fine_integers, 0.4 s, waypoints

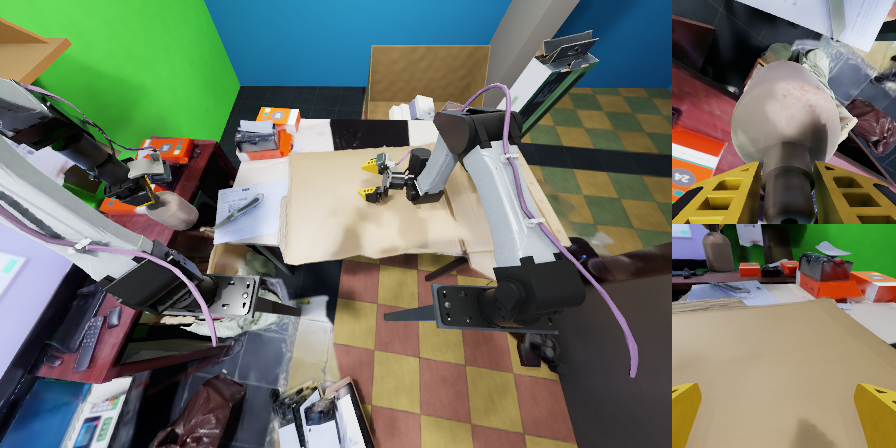R 400 -54 64, 13 98 -14, 99 -14 -1, 93. L 250 543 165, -3 -2 -100, -86 -50 3, 29. Camera -37 4 640, 42 4 -91, 5 -100 -2
39995,-5372,6368,-14227,-12273,-12265,9300,25008,54311,16480,26980,-15518,-254,2935

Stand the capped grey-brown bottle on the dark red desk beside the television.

40005,-5373,6372,-14230,-12274,-12271,9300,23583,60341,18997,28167,-13624,-21,0
